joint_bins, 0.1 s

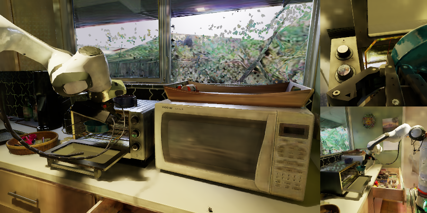R joints -10 1 2 -120 34 143 -38, 651 -36 202, 45 28 -85, -16 96 22, 5. Camera 52 -625 438, 85 49 -19, 50 -87 -1

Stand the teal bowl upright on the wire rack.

130 134 129 135 124 128 134 0
